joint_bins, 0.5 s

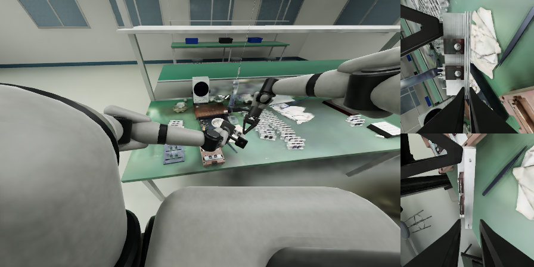R joints -80 29 -88 -56 40 34 -83, 490 -181 142, -41 34 -84, 79 -33 -52, 23. L joints -57 27 -88 -111 -30 45 -17, 495 -97 136, 67 -45 -59, -43 42 -80, 5. Torso joints 572. Base. Camera 62 59 567, 70 0 -72, 0 -100 0

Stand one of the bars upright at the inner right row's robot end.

130 129 127 125 130 129 132 0 128 128 128 128 128 128 128 0 128 128 128 128
